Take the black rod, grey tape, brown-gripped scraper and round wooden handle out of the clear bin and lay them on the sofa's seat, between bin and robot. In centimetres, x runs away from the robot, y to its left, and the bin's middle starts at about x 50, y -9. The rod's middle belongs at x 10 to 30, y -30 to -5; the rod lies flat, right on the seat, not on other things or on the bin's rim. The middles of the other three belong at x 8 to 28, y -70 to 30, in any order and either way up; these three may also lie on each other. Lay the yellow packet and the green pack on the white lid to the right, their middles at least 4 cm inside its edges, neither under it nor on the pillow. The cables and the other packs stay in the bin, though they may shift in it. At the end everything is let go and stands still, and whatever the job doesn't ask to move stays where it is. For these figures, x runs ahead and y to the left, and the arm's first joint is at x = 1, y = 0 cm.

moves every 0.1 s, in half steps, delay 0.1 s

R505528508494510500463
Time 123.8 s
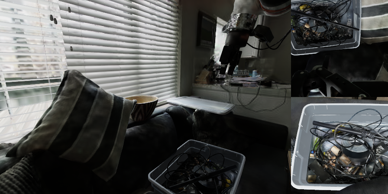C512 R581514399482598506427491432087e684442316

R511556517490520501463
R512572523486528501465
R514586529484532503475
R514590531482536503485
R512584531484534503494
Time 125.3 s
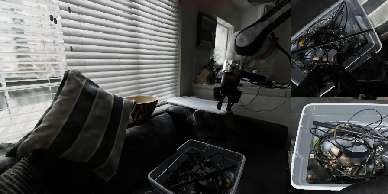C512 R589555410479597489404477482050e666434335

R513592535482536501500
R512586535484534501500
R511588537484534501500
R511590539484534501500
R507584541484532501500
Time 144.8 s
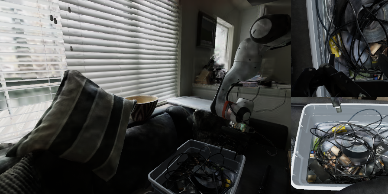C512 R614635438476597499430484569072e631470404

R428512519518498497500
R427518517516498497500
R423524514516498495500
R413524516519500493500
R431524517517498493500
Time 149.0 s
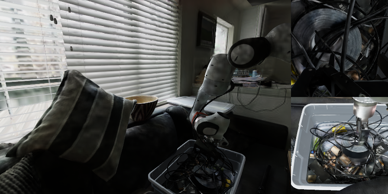C512 R580651444478596519428471563072e600492395

R481584517
R483576519
R485562519
R487558517
R489552515
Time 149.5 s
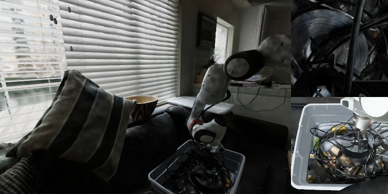C512 R577662446477596519428470563072e597502396

R489550513
R491540511
R493538510
R493538510
R493538510
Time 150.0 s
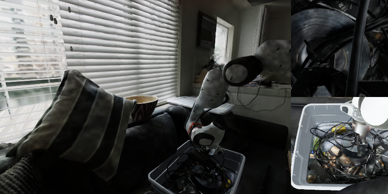C512 R576666447477595519428470563072e597507397

R493540508
R496538506
R498532504
R498528504
R498522504
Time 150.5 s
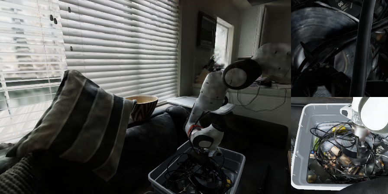C512 R575669448477595519428470563072e597510397

R498520502
R500520502498502496460
R500518500498502496460
R500518500498502496460
R500514500500502498460
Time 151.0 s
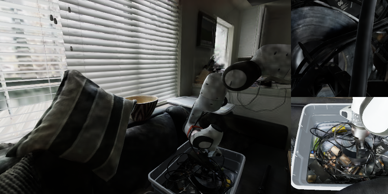C512 R575671448477596519428470563055e597511397

R500508500500502498460
R502502502500500500460
R502502502500500500460
R502502500500500500460
hold
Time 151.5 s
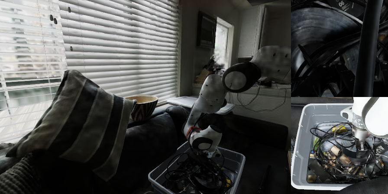C512 R575672448479596519428471563043e596512397

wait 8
R506480496
R511458493
R521420489500498500490
R531384486498494498490
R539340485498490498490
R525350486498490500490
R529328484498490500490
R522362480496492500490
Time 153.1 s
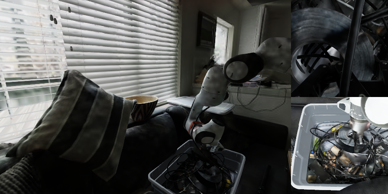C512 R580659449481596519425473561043e599501397

R538360477494490500490
R550354478494486498490
R569362487494484498490
R583368496496484498490
R577386496496486500490
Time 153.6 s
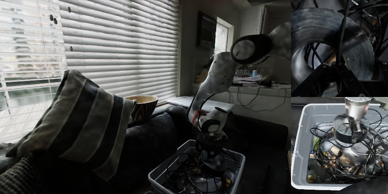C512 R586645450483597515420477556043e607487400

R582406498496486498490
R585424496496486498490
R584436498494484498490
R588444500494484500490
R590448505494484500490
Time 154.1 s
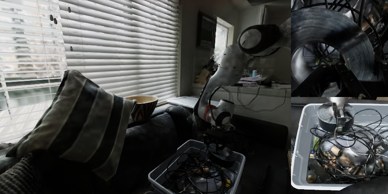C512 R604638456486598513415482549043e618478404

R590448507494484502490
R564450499494488504490
R562450498494488504490
R562450498494488504490
R572450503494486502490
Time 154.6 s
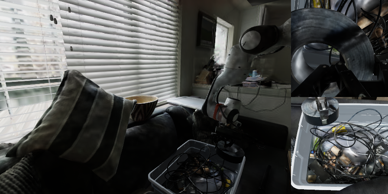C512 R618638461489599511411485543043e622477406

R556452496494488504490
R562452498494488504490
R566454501494488504490
R576454505494486504490
R558456500494488506490
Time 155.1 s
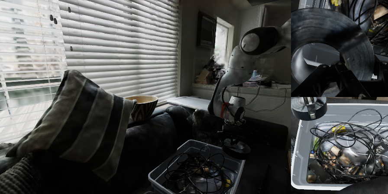C512 R633637466492599508408490537043e626477407

R560458504494486506490
R561458510494484506490
R569460519496482504490
R553462514496486506490
R559466516496486504490
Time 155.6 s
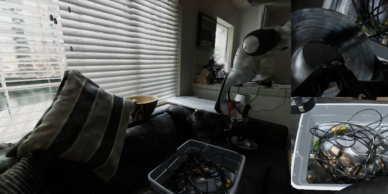C512 R646636470494600505406492532043e630477409

R565472517496484504490
R575474521494482502490
R557476514496486504490
R563476517496486504490
R565476519494484504490
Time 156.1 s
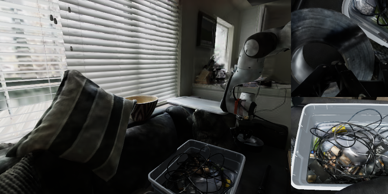C512 R659635475496600504404495526043e635479411

R574476523494482504490
R559474518496486504490
R563474521496486504490
R567476521494484504490
R574474525494482504490
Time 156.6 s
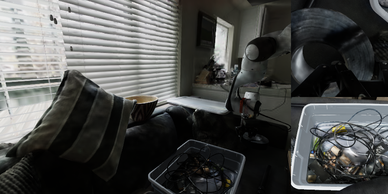C512 R672635480499600502402498520043e640482414

R559474520496486504490
R565480523496486504490
R569484523494486504490
R572488525494484502490
R578502528494484502490
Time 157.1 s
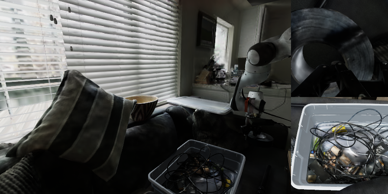C512 R687636485501600500401501512043e646487417

R578514528494484502490
R569520523494486504490
R561534520496488504490
R553544520496488504490
R547550521496490504490
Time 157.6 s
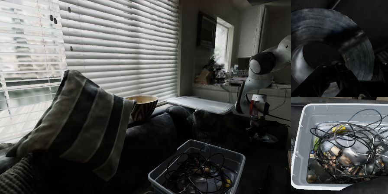C512 R699643489504600499400504506043e652496421

R539558521496490504490
R536562523498490504490
R536566523498490506490
R528544522498492506490
R532544524498492506490
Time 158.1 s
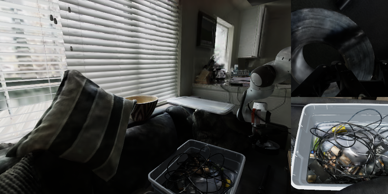C512 R706658490505600497400505502043e658512423

R532544526498492504490
R534546527498492504490
R530536524498494504490
R526532522498496506490
R522524522
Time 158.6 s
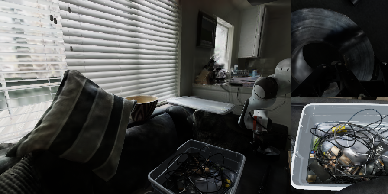C512 R711673492506600497400506498043e663527422

R518516523
R517508521
R515500521
R513494519
R511490517
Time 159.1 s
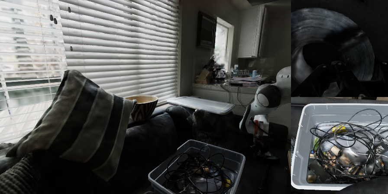C512 R713680493505600497400505497043e666536420

R509488515
R509492513e528502496
R509498511e529506494
R507498509
R508498505
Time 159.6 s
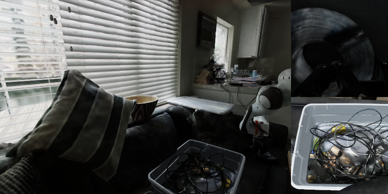C512 R713680494505600497400505497043e668538419

R506498502
R506498500
R506498500
R506498500498500502523
R506498500498500502523
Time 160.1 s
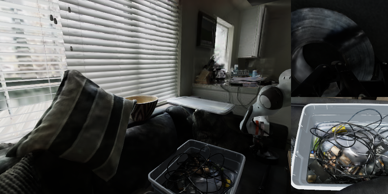C512 R713680495505600497400505497043e669538418

R506498500498500502523
R506496500498502502517
R506492500498502504508
R504490500
R500490500
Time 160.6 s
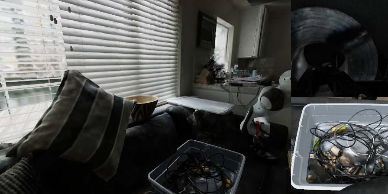C512 R714681495505600497400505497066e670540418

R496492498
R494494498
R492496497
R494496498
R498496498
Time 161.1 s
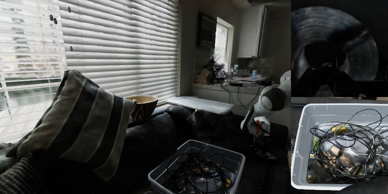C512 R714681495504600496400504498066e671540418

R500494498
R500496498
R500496496
R500498496
R500498494
R500500494
R500500494
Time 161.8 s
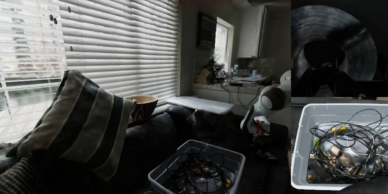C512 R714680495503600496400503498066e671539418

hold
hold
hold
hold
hold
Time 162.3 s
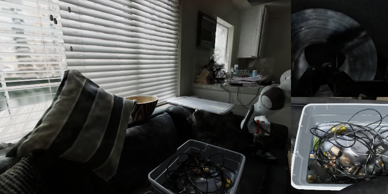C512 R714680495503600495400503498066e671538418

hold
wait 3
R500454500
R496408500
R477374490502500500478
R452354476502502500478
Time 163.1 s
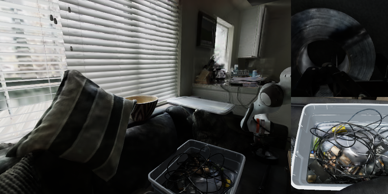C512 R714673495504600496400504496064e668530420

R427350457502502502480
R412354441502502504490
R400366435
R398376434
R402402445
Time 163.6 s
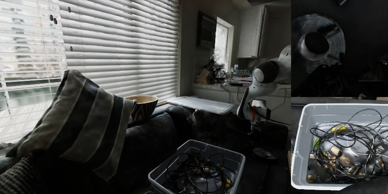C512 R702651492504600496400504495043e659505422

R405424455
R418446466504504500500e462424475
R421466478504506500500e465448479
R421478488506508500500
R420484496504508498500
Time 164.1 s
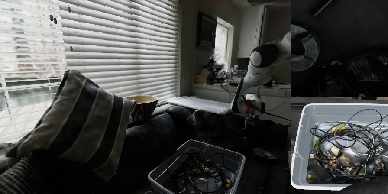C512 R683639484502600496400501493043e649488418

R446488502504508498500
R441490506504508496500
R437492507506508498500
R425494509506508498500
R443494510506508498500
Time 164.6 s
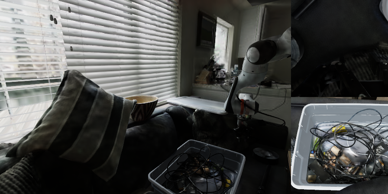C512 R668638483501600495400501493043e642485416

R437494511506508498500
R433494511506508498500
R423494512506510498500
R441494514506510498500
R437494513506510498500
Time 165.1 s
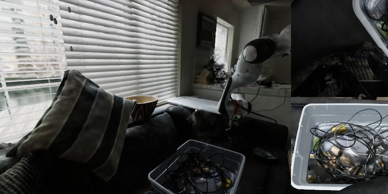C512 R654638482501600496400501492043e635484414

R433494513506508498500
R423494512506508500500
R441494514506508500500
R435494513506510500500
R431496515506510500500
